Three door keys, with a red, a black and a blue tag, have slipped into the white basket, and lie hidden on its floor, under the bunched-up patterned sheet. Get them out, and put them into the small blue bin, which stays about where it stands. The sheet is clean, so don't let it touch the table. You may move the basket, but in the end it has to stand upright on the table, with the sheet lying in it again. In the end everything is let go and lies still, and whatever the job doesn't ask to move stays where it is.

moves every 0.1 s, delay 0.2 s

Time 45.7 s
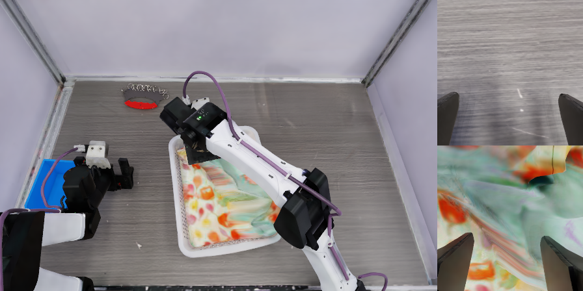C561 R499682343511589545597480516060 L427704345507540591600495495090

R499498500
R499498499
R499498500
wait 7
R503508497
R507516494500499501500
R507523494
R504527498
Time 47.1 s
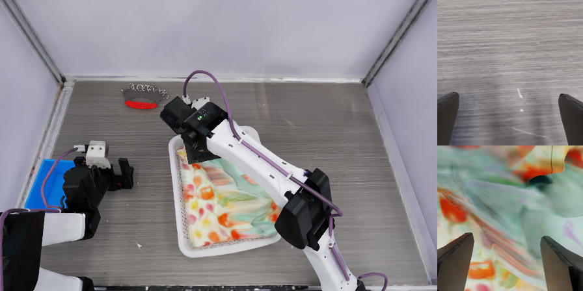C561 R500682343510589545597480516060 L427704345507540591600495495090

R499530504
R500536505
R502538503
R502535504
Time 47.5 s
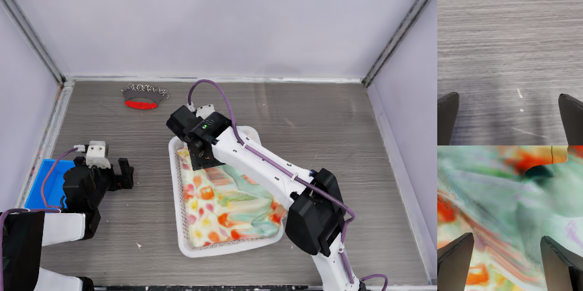C561 R502688341510589545597481517060 L427704345507540591600495495090

R500524504
R499515503
R499512502
R501512501
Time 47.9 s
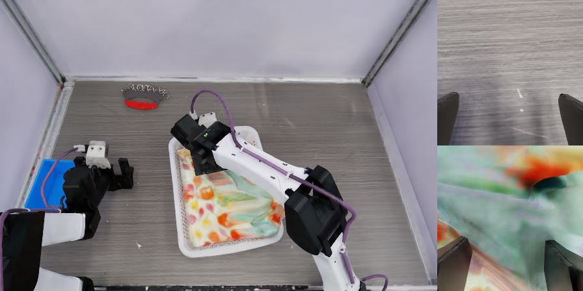C561 R503695342510589545597481517060 L427704345507540591600495495090

R502512500
R502511500
R502510500
R502507500
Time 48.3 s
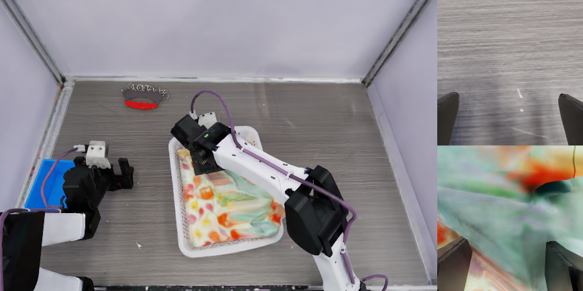C561 R502696342508588546597482517060 L427704345507540591600495495090

R502506500
R502505500
R502505500
R502505500
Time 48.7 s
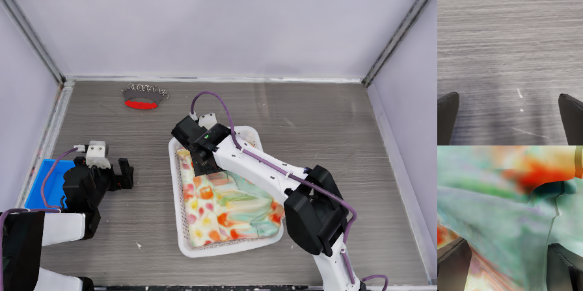C561 R502697342508589546597482517060 L427704345507540591600495495090

R502504500
R501503500
R501503500
R501503500
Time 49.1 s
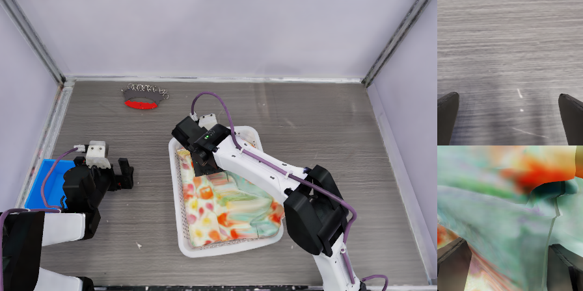C561 R503697342508589546597482518060 L427704345507540591600495495090

R501503500
R501503500
R501502500
R501502500
R501502500
R501502500
R501502500
R501502500
R501502500
R501502500500500500460
R501502500500500500460
R501501500500500500460
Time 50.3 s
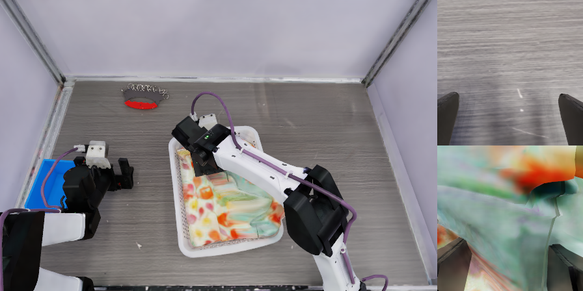C561 R503697342508589546597482518056 L427704345507540591600495495090

R501500500500500499460
R501500500500500499460
R501500500500500499460
hold
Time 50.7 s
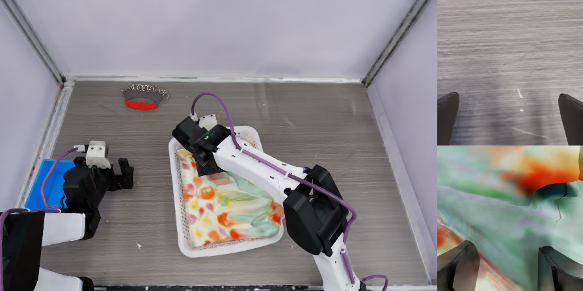C561 R503698342508589546597482517044 L427704345507540591600495495090

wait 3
R501487500
R501475500
R500460500
R500446500502500501490
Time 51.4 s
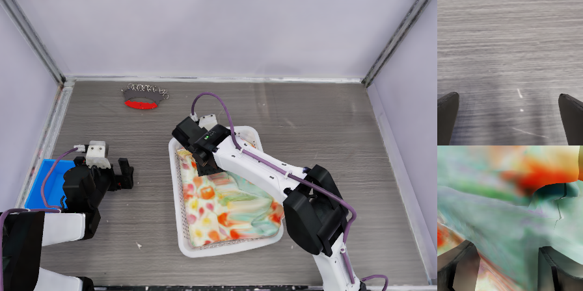C561 R503697342509589545597481517044 L427704345507540591600495495090

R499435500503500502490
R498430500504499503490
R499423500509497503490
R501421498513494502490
